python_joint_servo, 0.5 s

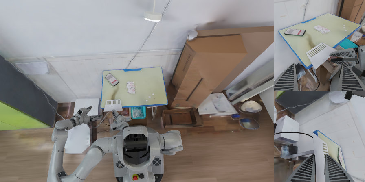R joints -52 -16 -84 -125 -86 -64 30, 349 201 33, 79 47 -39, 50 -12 86, 26. L joints 116 41 -76 -144 -46 46 -55, 319 324 150, 55 -50 -67, -67 -74 0, 119. Camera -139 -15 1327, 47 -1 -88, -6 -100 -2
right.servo_j([-0.902, -0.275, -1.466, -2.186, -1.499, -1.115, 0.519])
right.gripper.move(0.026)
left.servo_j([2.030, 0.716, -1.332, -2.506, -0.811, 0.794, -0.965])
left.gripper.move(0.119)

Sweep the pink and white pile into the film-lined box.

right.servo_j([-0.937, -0.297, -1.453, -2.102, -1.565, -1.016, 0.475])
right.gripper.move(0.031)
